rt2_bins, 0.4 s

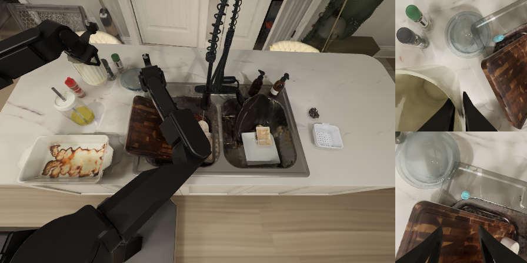R 724 -230 173, 47 17 -87, 33 -94 -1, 46. L 739 -19 280, 31 -15 -94, -45 -90 -1, 9. Base. Camera 190 -409 792, 44 -3 -90, 0 -100 4

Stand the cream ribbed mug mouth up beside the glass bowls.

0 128 128 128 128 128 128 137 127 128 89 126 127 129 255 128 128 128
